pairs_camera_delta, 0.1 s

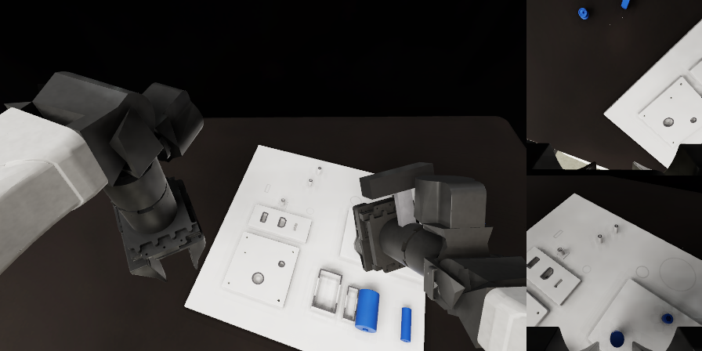R 179 118 528, -20 -11 97, 96 -24 17, 36. L -115 127 423, -2 56 83, 91 -34 25, 40. Camera 559, -1 -59 -80

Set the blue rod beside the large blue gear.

R: position x=+0 y=-3 z=+11 rotation rx=+0.1 ry=+0.7 rz=+1.0 grip=-1 | L: position x=+0 y=+0 z=+0 grip=+1
